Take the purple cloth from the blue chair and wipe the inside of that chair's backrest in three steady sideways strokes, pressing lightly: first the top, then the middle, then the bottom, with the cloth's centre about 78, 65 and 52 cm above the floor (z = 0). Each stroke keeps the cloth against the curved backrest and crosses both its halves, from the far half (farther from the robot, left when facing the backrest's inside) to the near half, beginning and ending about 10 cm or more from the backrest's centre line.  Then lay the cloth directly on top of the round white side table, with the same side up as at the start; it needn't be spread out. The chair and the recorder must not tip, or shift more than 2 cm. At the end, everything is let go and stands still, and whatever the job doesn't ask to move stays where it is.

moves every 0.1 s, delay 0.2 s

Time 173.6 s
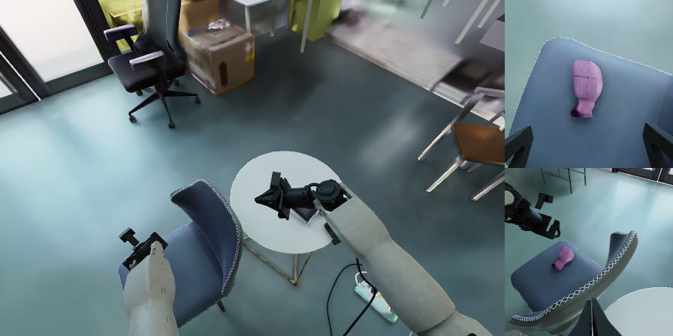C553 R505669339411543518520500598001e601647231 L405731319460586531562501578090e472655208 E500553

R499522500e500523499 L500523500e500523501
R499522500e500523499 L500523500e500523501
R499522499e500523499 L500522500e500523501
R500522499e501523499 L500522500e500522501
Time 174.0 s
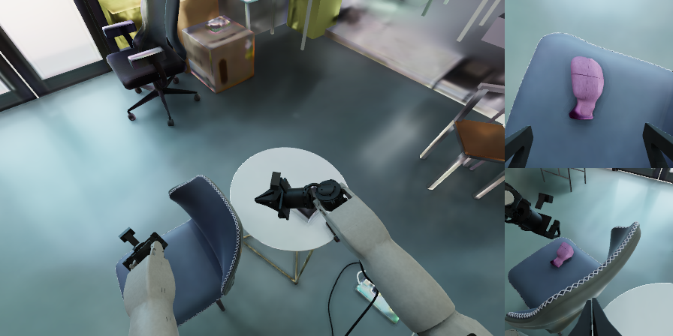C553 R501667343411543517519500598001e598645236 L402729322460586530561501579090e469653211 E500553

R500522500e500522499 L500523500e499522501
R500523500e500523499 L500523499e499523501
R499523499e500523499 L500523500e500523501
R500523499e501523499 L500523500e500523501
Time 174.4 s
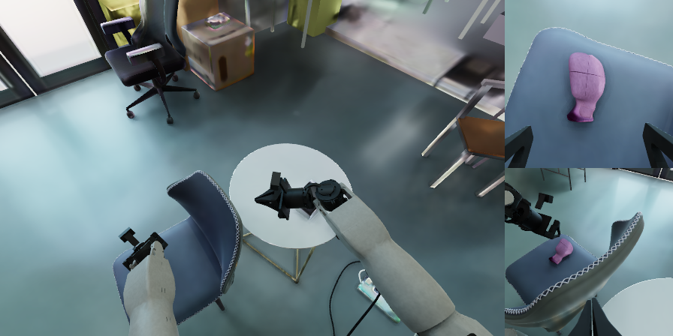C554 R504667341411543518520500598001e600646234 L404729322460586531562501578090e471653210 E500553

R500522500e501523499 L500523500e499523501
R500522500e500523499 L500523499e499523501
R499522499e500523499 L500523500e500523501
R500522499e500523499 L500522500e500523501
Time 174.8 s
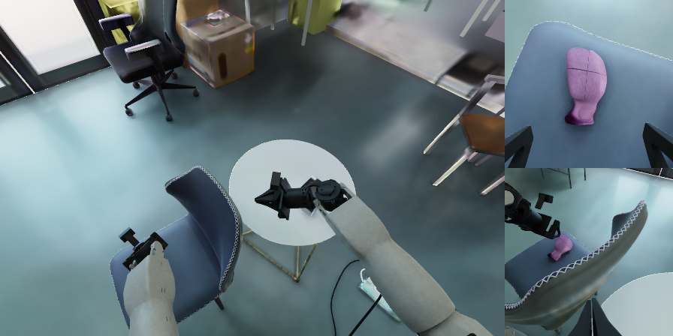C553 R499667343411543518520500598001e596645236 L400729323460586531562501579090e467652212 E500553

R500523500e500523499 L500522500e499523501
R500523500e500523499 L500523500e499523501
R500522500e500523499 L500523500e500522501
R500522500e501522499 L500523500e500522501
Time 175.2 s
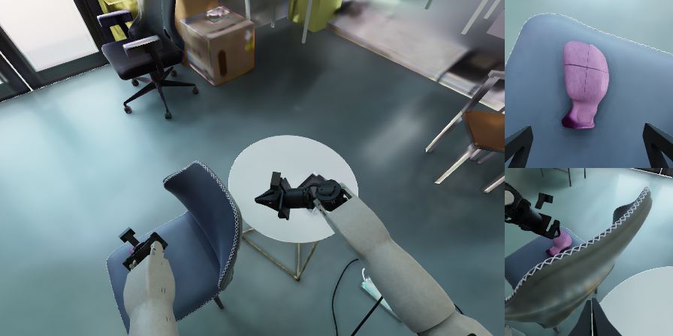C554 R504666341411543518520500598001e601644234 L405727322460586531562501579090e471651210 E500553

R500516500e501516499 L500516500e500517501
R499510500e501511499 L500511500e500511501
R499505500e500507499 L500506500e500507501
R500504500e501506499 L500504500e500506500
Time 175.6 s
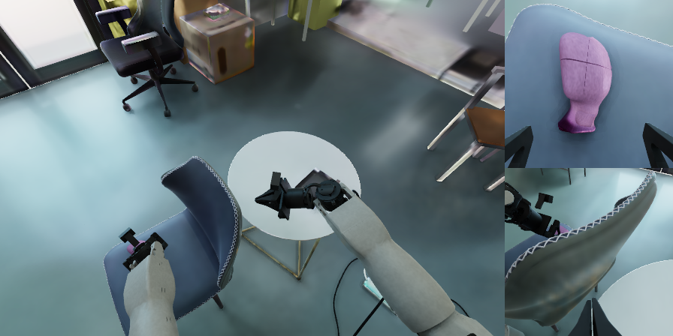C553 R502666344411543518520501598001e598644237 L402728324460587530562501579090e469651213 E500553

R500504500e501506499 L500504500e500507500
R499505499e501507499 L500505500e500507500
R499504500e500505499 L500504500e500505501
R499503500e501505499 L500504499e500505500
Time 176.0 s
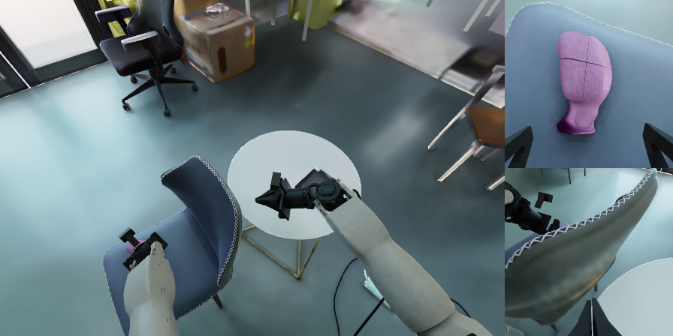C554 R504667340411543518520500598001e600645233 L404729320460586531561500579090e471652209 E500553

R499504499e501506499 L500504500e500506500
R500504500e501507499 L500504500e500507500
R500505500e501507499 L500505500e500507501
R499503500e501506499 L500505500e500505501
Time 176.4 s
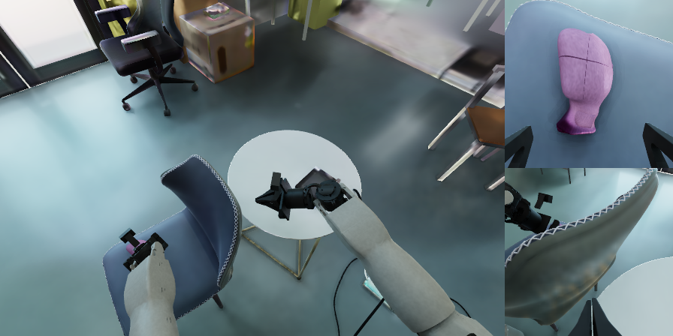C554 R504667340411543518520500598001e600645233 L405729320460586530561501579090e471652209 E500553

R499503499e501505499 L500504500e500505501
R499503499e501506499 L500504500e500506500
R500505499e501507499 L500504500e500507500
R500505500e501507499 L500505500e500507500
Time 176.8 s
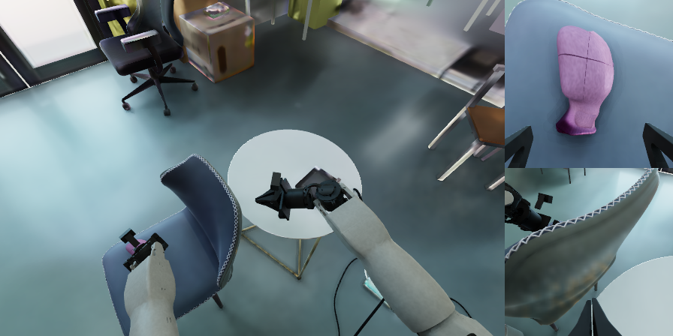C553 R505667343411543518520500598001e600645236 L405729323460587530562501579090e471652212 E500553

R499504500e500506499 L500505500e500506500
R499504500e501506499 L500504500e500506501
R499504499e501506499 L500504499e500506500
R500503500e501505499 L500504500e500505500
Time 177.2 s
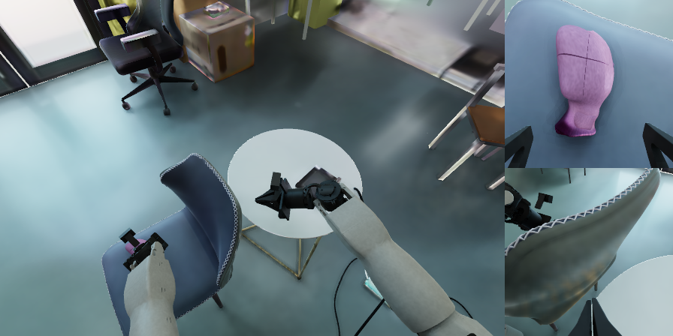C553 R505667343411543518520500598001e600645236 L405729323460587531562501579090e471652212 E500553

Re500503499 L500503500e500503501
Re500502499 Le500502501
Re501502499 Le500502501
Re501502499 Le500502500
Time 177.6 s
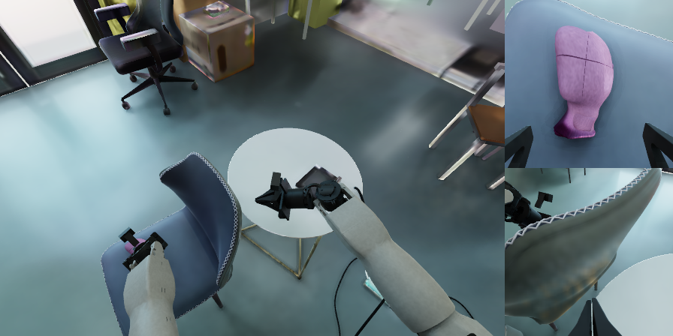C553 R504667343411543518520500598001e600645236 L405728324460586531562500579090e471652213 E500553

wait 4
R494502498 L496511503499499499500
R488503497 L491520506
R484503497 L486529510e475502516
R481503495 L480530514500499501500e469501520
R483503496 L479526512
R486503498 L483521511
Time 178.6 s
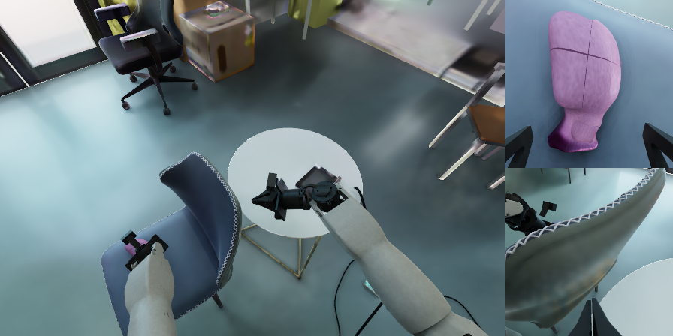C553 R501667342411543518520500598001e599645236 L403738325461588529561501579090e467652217 E500553

R488504498 L490517511
R487504497 L492516509
R487504497 L493515508
R487504497 L491515508
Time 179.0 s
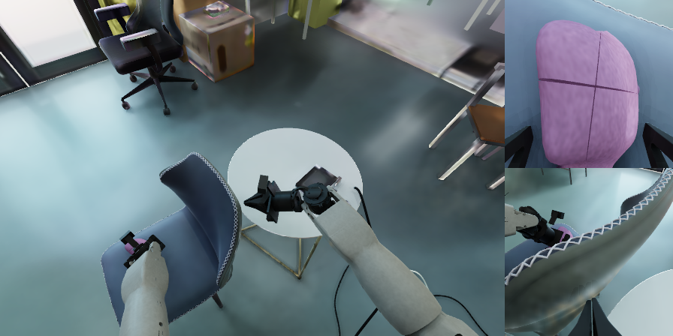C553 R495667341411542518520500598001e596646235 L397747328461588528560502580090e460651224 E500553

R492503499 L492508506501500501494
R496503499 L496504503501500500494e492500501
R497504499 L501502502502501499488
R497503499 L501504498500501499488
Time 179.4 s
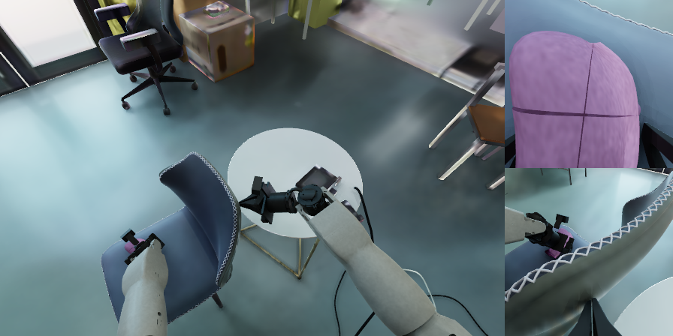C553 R492667341411542519520500598001e594646235 L394749331459587528560502580085e457651229 E500553

R498503499 L501504498500500499488
R498502499 L502502501500500499488
R499502499 L503502501500500499488
R499502499 L503503500500500499488
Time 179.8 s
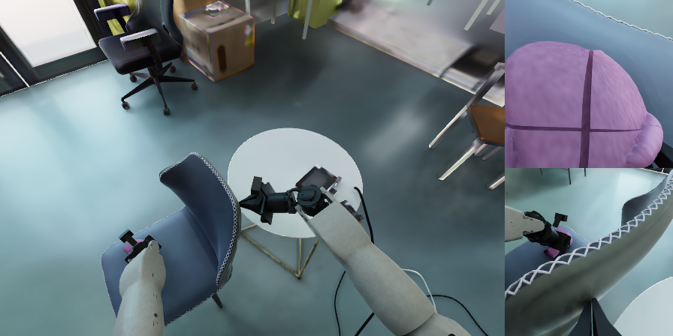C553 R492668341411542519521500598002e593647235 L393750331459587529560502580068e455651228 E500553

L502503500500500499488
L502502500500500500488
L502502501500500500488
L502502500500500500494
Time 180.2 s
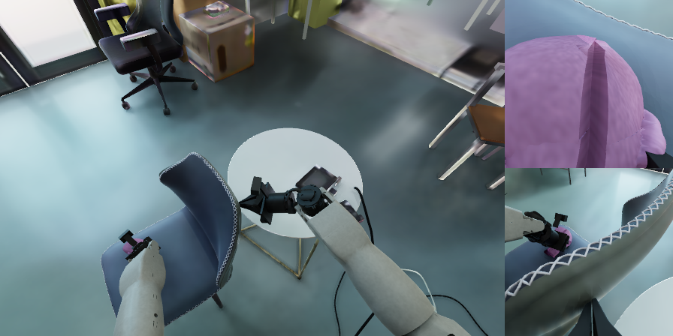C553 R492668341411542519521500598002e593647235 L393750331459587528560502580054e455651228 E500553

L502502500500500500494
L502502500500500500494
L502501501500501500504
L502501500
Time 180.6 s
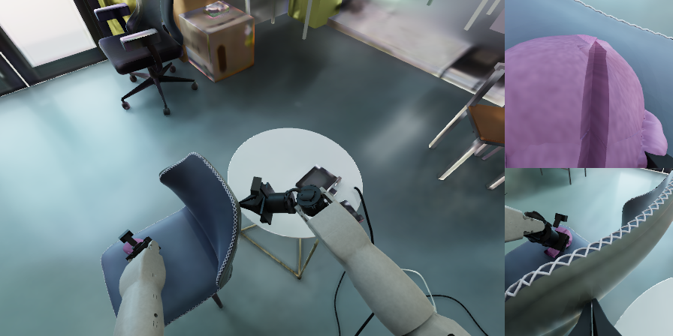C553 R492668341411542519521500598002e593647235 L393750331459587529560502580053e455651228 E500553

L501502500
hold
hold
hold
hold
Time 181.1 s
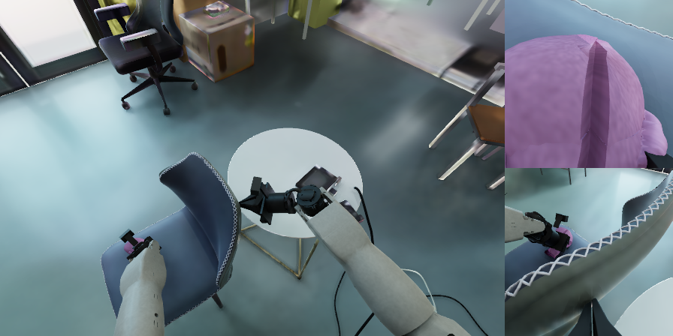C553 R492668341411542519521500598002e593647235 L394750331459587529560502580053e455651227 E500553

L499485500501505500500
L500470501502510500500
L496451500504516502500
L491442498504520504500
L491440502504522505500
L496444507504522505500
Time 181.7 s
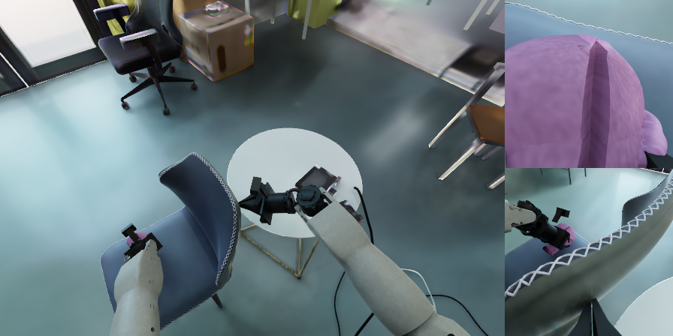C553 R492668340411542519521500598002e593647235 L400738333470587539574496567053e453651218 E500553

L505450512504522504500
L511452517505522504500
L512454520506522505500e447486490
L511456521506522505500e442483495
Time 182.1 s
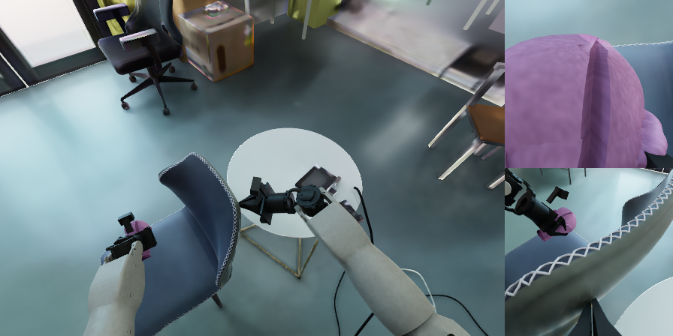C553 R491668340411542519521500598002e593647235 L405719336484584551591493540053e439649205 E500553

L513455522505524504500e439479501
L514452523506525504500e439476507
L516450524506526504500e439473513
L518450525506526504500e440470519
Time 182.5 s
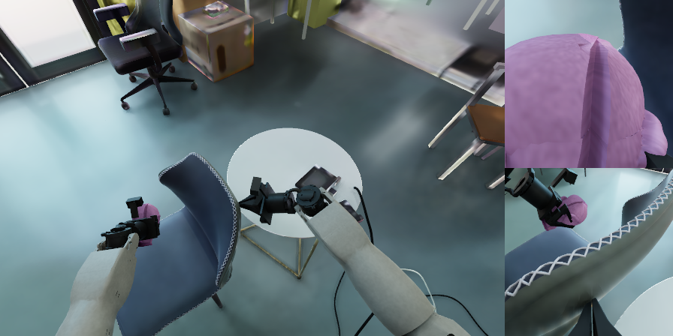C553 R491668340411542519521500598002e593647235 L414705343500581559599492511053e421644204 E500553

L519447528507527504500e442467525
L519444530508527504500e445464531
L518445532508527505500e450463536
L519445533508526505500e456463540
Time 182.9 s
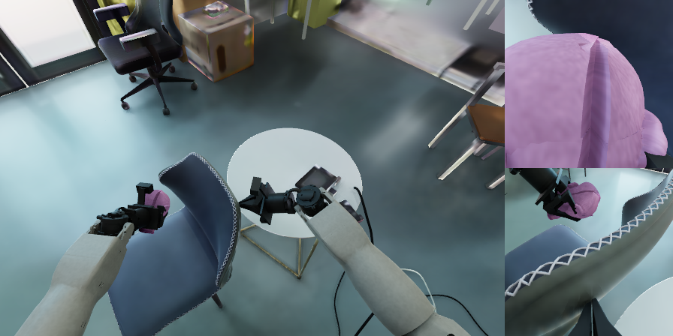C553 R491668340411542519521500598002e593647235 L425691349520578560597492478053e403635210 E500553

L517453537508522504500e470471543
L515460540508518504500
L511478537506510503500
L512491532504505502500
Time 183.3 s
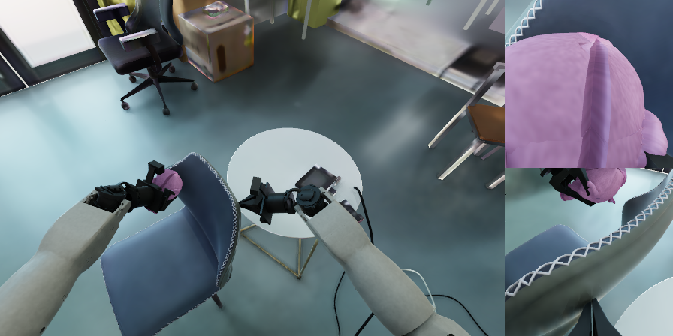C553 R491668340411542519521500598002e593647235 L435676359538574555585495448053e391624223 E500553

L508498527503501501500
L508503521
L508504520
L507503520503499501500
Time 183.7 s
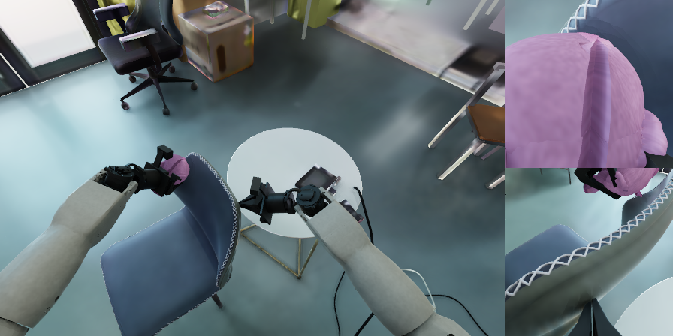C553 R491668340411542519521500598002e593647235 L440673369541573554581497442053e392623234 E500553

L504499515503499501500
L503494510503500501500e500499506
L501492508504501501500e497497504
L499490507504501500500
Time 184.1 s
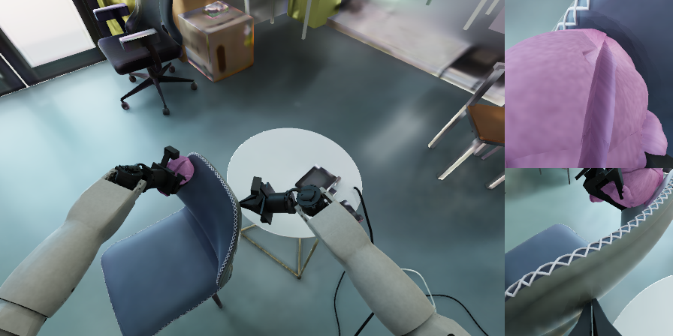C553 R492668341412543519521500598002e593647235 L442678372540575553582498442053e396625238 E500553

L499491506503500500500
L499492506
L500494505
L500496504
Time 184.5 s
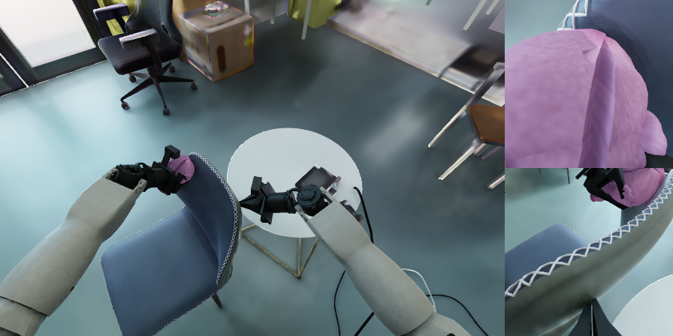C553 R492668341412543519521500598002e593647236 L442677373540574554581498442053e395624238 E500553

L500497502
L499498502
hold
L499502500
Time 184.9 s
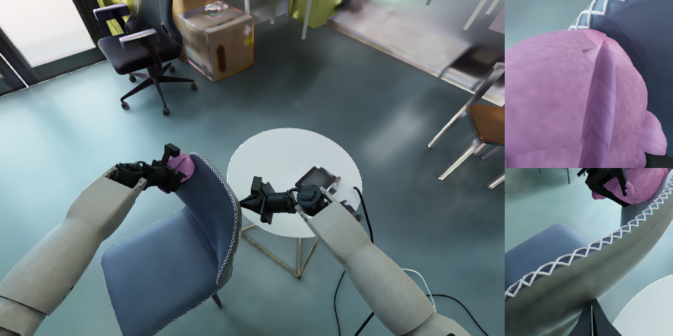C553 R492668341412543519521500598002e593647236 L442676374540573555581499442053e395624239 E500553

L500504498
L499504498
L499504498
L500504498
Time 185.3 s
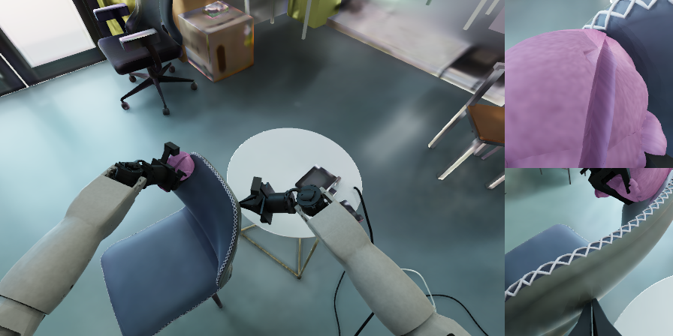C553 R492668341411543519521500598002e593647236 L442675374540573556581500442052e395624239 E500553

L500503499
L500503499
L500503499
L500502499
hold
L506502498500501500500
L513504498501503500500
L522504492501506500500
L531504484500508499500
L537502476499511498500
L541501472500512498500
